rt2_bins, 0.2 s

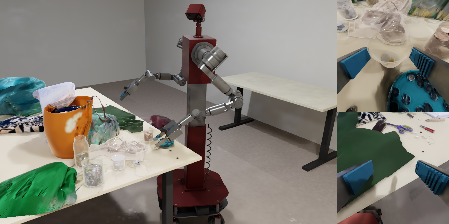R 525 -376 108, 76 0 -65, 0 -100 0, 74. L 300 361 40, 82 7 -57, 8 -100 0, 73. Base. Head 51 47. Camera 433 2017 843, -12 -93 -34, -99 12 0

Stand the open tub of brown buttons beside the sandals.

0 128 128 128 128 128 128 0 105 126 144 128 128 128 0 128 128 128 128 128
